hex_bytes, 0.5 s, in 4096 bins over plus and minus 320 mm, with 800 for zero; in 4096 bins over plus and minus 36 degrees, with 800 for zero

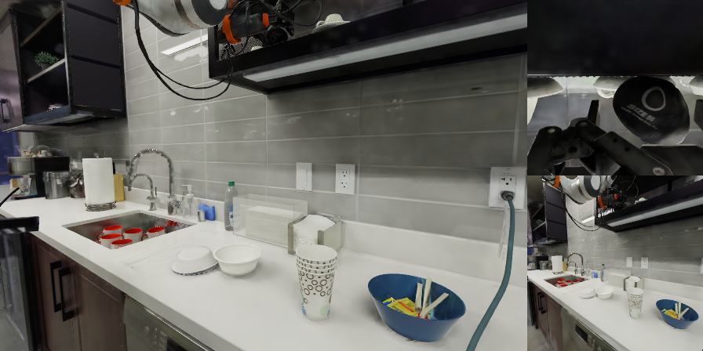R 48 -317 766, 57 22 79, -81 0 58, 88. Camera 372, 0 10 99, 100 1 0

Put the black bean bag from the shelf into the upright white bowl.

7F9800807800800800743
